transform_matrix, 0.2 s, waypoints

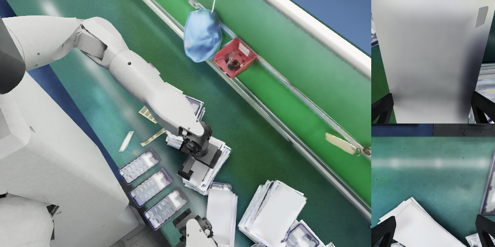R 232 -237 90, 0 0 -100, -5 100 0, 89. L 396 -49 126, 10 -3 -99, -41 91 -7, 84. Camera 202 -232 940, 25 35 -90, 82 -58 0
right matrix: -0.999 -0.048 -0.002 0.232 -0.048 0.999 0.000 -0.237 0.002 0.000 -1.000 0.090; gripper: 0.089
left matrix: -0.905 -0.414 0.099 0.396 -0.419 0.907 -0.033 -0.049 -0.076 -0.072 -0.995 0.126; gripper: 0.084

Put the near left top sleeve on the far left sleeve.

right matrix: -0.999 -0.047 -0.002 0.232 -0.047 0.999 -0.001 -0.237 0.002 -0.001 -1.000 0.090; gripper: 0.090
left matrix: -0.902 -0.419 0.104 0.397 -0.425 0.904 -0.045 -0.050 -0.076 -0.085 -0.994 0.128; gripper: 0.078
